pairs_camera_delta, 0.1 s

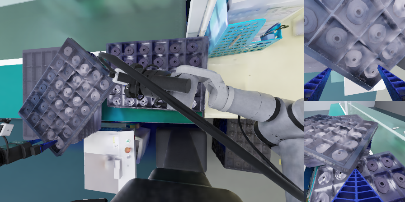R -135 -94 518, -82 -21 53, 21 -98 -6, 0. L -461 174 571, 37 -15 92, 92 -5 -38, 103. Camera 721, -20 1 -98

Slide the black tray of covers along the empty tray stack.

R: position x=+5 y=+15 z=-1 rotation rx=-0.8 ry=-0.1 rz=-0.6 | L: position x=-9 y=-7 z=+2 rotation rx=+0.6 ry=+0.0 rz=+3.0
